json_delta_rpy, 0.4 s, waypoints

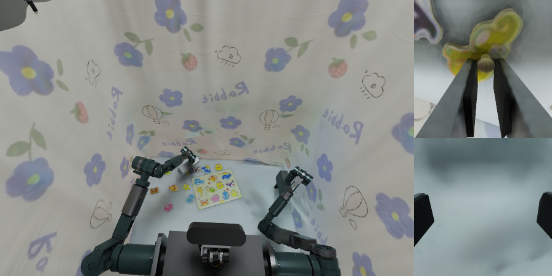R 422 -405 77, -4 5 -100, -100 0 4, 80. L 596 199 23, 25 24 -94, -71 71 0, 12. Camera -71 21 1251, 62 3 -79, 5 -100 0

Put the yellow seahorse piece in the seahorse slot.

{"right": {"position": {"x": 0.9, "y": 1.2, "z": 1.7}, "rotation": {"roll": 0.0, "pitch": -0.1, "yaw": 0.0}}, "left": {"position": {"x": 1.3, "y": -0.4, "z": 0.2}, "rotation": {"roll": -0.4, "pitch": -0.1, "yaw": 0.2}, "grip": 0.00}}
